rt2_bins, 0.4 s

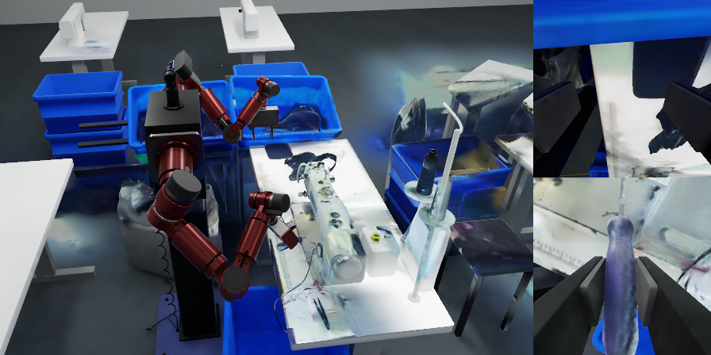R 369 -337 103, 45 20 -87, 42 -91 1, 24. L 373 429 104, -1 -2 -100, 100 2 -1, 78. Camera 116 -1555 1228, 11 82 -56, 99 -14 0

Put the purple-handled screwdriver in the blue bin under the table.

0 108 117 147 127 133 181 214 128 128 128 128 128 128 1
